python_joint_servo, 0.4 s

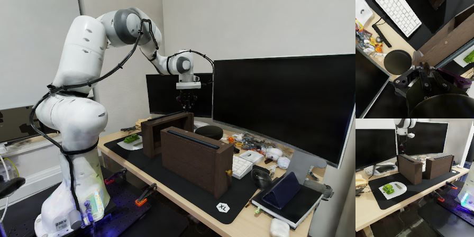R joints 12 24 -5 -97 1 122 -35, 662 89 213, 1 0 -100, -66 75 -1, 15. Camera -164 -589 488, 70 65 -29, 67 -74 -3
arm.servo_j([0.213, 0.415, -0.087, -1.690, 0.017, 2.123, -0.609])
arm.gripper.move(0.015)

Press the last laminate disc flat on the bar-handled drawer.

arm.servo_j([0.213, 0.414, -0.087, -1.689, 0.016, 2.116, -0.609])
